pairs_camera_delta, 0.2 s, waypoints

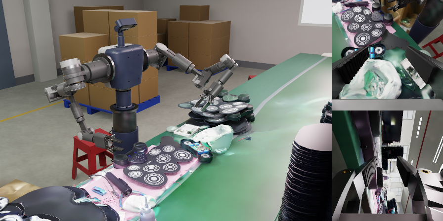R -258 201 1816, 83 13 -55, -5 -95 -31, 41. L 196 -11 1932, -65 76 -2, -40 -32 86, 73. Camera 873, 0 -94 -34

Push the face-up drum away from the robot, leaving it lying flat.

R: position x=-4 y=-13 z=-2 rotation rx=-1.2 ry=+0.2 rz=-1.8 grip=+1 | L: rotation rx=+0.0 ry=+0.1 rz=-0.1 grip=+2
